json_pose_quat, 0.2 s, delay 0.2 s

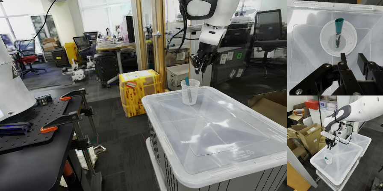R 727 65 184, 3 41 -91, 100 -1 3, 27. Camera 328 -520 386, 19 89 -42, 96 -25 -9
{"arm": {"position": [0.727, 0.065, 0.184], "rotation": [0.136, -0.693, -0.690, -0.157], "gripper": 0.027}}

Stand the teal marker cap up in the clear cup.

{"arm": {"position": [0.712, 0.064, 0.187], "rotation": [0.142, -0.693, -0.692, -0.142]}}
